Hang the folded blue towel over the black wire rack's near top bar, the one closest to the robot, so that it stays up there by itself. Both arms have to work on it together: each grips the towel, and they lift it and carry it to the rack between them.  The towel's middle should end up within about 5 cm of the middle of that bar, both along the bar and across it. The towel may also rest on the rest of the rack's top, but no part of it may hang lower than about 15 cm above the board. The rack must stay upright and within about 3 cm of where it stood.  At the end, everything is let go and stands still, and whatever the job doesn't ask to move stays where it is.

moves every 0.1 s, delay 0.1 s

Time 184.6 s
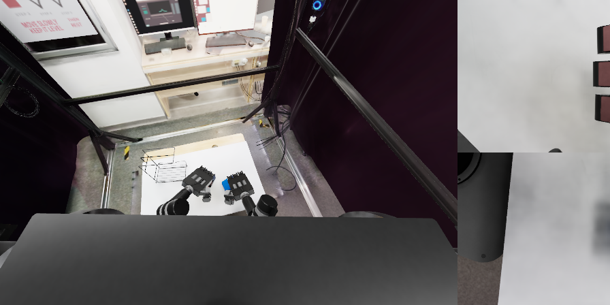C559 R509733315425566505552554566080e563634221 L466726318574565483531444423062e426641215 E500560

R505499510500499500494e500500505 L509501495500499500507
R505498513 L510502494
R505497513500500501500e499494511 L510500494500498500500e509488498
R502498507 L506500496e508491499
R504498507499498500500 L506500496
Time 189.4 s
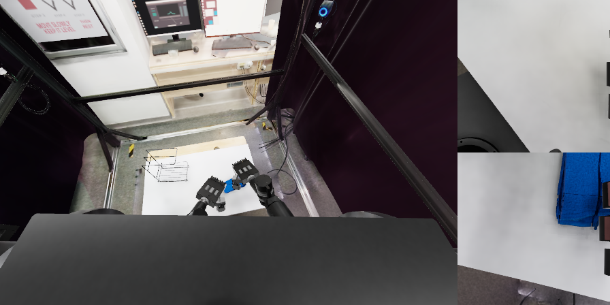C559 R517739335425566498546554571067e561637239 L482738305575565490539444427075e436637210 E500560

B510480523
B510480523
B510480523
B510480523
B510480523
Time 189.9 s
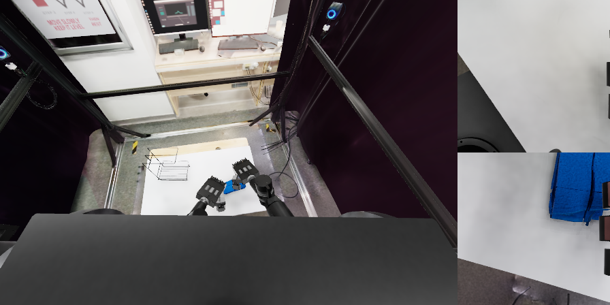C559 R516735336425566498545554571067e562634241 L482735306575565491539444427075e436633210 E500560

B509480523
B509480523
B509480523
B508484518
B508484518
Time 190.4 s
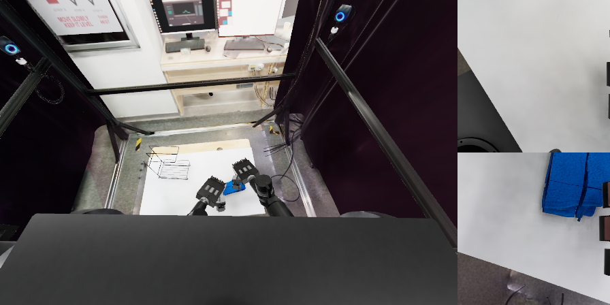C560 R516738336425566499546554570067e560637241 L481738307575565489538444426075e434637212 E500560

B508484519
B509482520
B509480522
B509480522
B509479522
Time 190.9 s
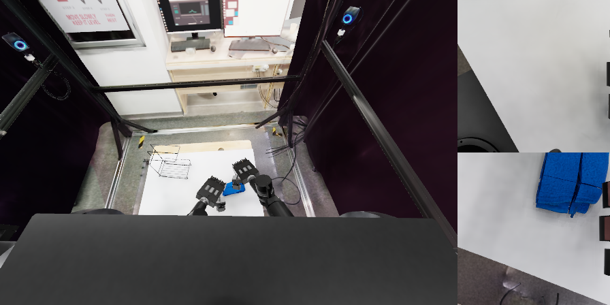C560 R512740337425566498545554571067e557638242 L478739307575565490539444427075e432638212 E500560

B510480523
B510480523
B510480523
B510480523
B509479523
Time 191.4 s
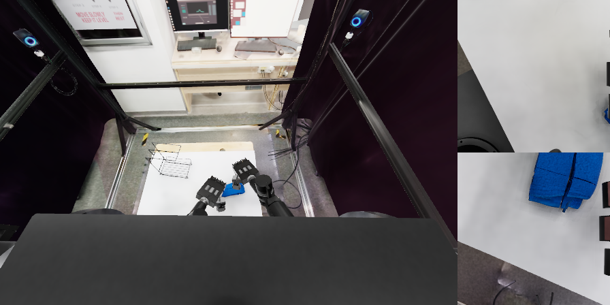C559 R517734335425566499546554570067e561632239 L482733305575565489538444426075e435632211 E500560

B507484518
B507484518
B508484518
B508482520
B509480521
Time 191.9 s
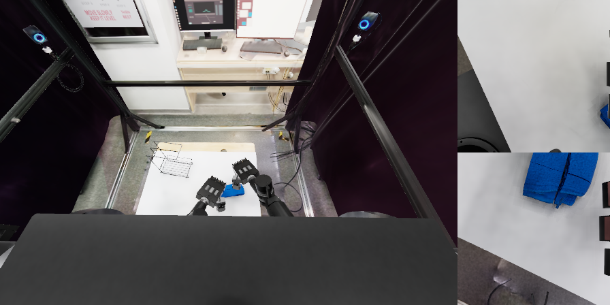C560 R511737333425566500547554570067e554635237 L476736304575565489537444426075e428635210 E500560

B508483517
B508483517
B508483518
B508482520
B509480522
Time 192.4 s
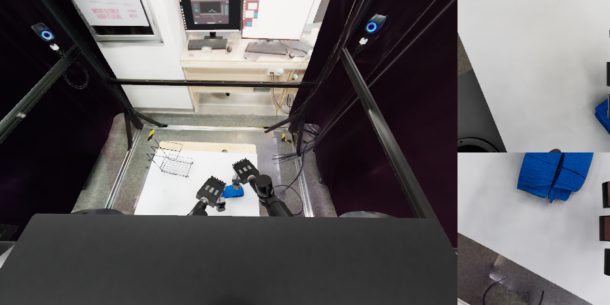C559 R519735334425566498545554571067e565633239 L485734304575565491539444427075e439633208 E500560

B509480522
B509480523
B509480523
B509479523
B507484518
